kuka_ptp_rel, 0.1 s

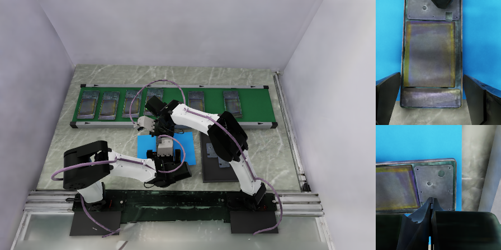R joints 51 126 99 -49 -11 -37, 278 51 30, 0 30 -95, 100 -3 -1, 0. L joints -76 97 45 -23 -54 -71, 178 53 24, 81 5 -58, 5 -100 -2, 80. Camera -181 -15 962, 49 -3 -87, -1 -100 3

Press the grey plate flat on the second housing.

R: PTP_REL {A1 -0.76, A2 -2.16, A3 -2.89, A4 0.99, A5 0.87, A6 2.97}
R: GRIP(19.0)
L: GRIP(61.8)
